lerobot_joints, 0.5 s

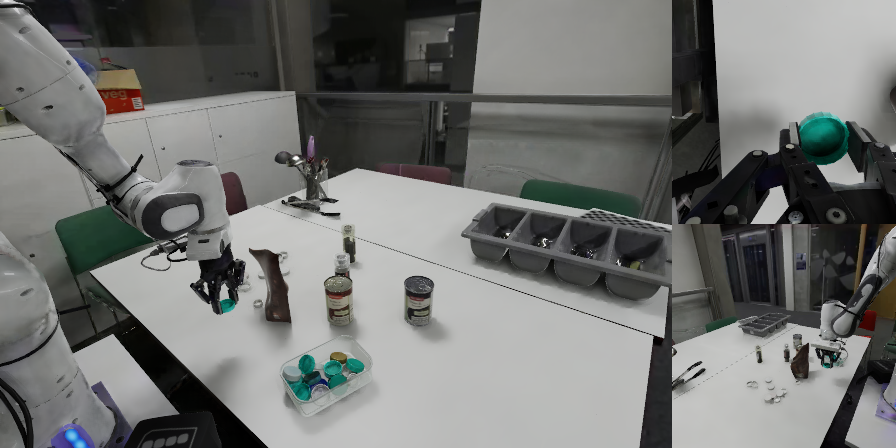R joints 5 -11 -2 -166 2 155 87, 345 18 126, 0 1 -100, 100 9 0, 39. Camera 30 -659 636, 66 63 -42, 67 -74 -6
{"j1.pos": 5.1, "j2.pos": -10.9, "j3.pos": -2.1, "j4.pos": -165.8, "j5.pos": 2.1, "j6.pos": 155.0, "j7.pos": 86.8, "grip.pos": 45}

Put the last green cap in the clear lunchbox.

{"j1.pos": -2.4, "j2.pos": -10.6, "j3.pos": -8.0, "j4.pos": -163.4, "j5.pos": -1.2, "j6.pos": 152.8, "j7.pos": 80.2, "grip.pos": 0}
